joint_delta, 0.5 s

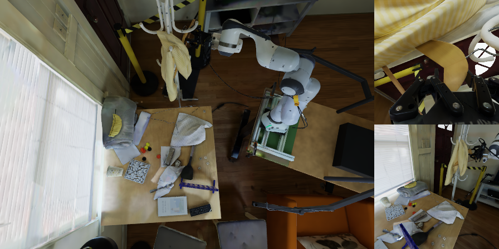R joints 5 9 -17 -99 135 158 -23, 783 -139 559, 100 6 -6, 8 -36 93, 53. Camera 494 621 1552, 8 -23 -97, -94 -34 0

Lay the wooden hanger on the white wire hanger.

R449516494529418470592459
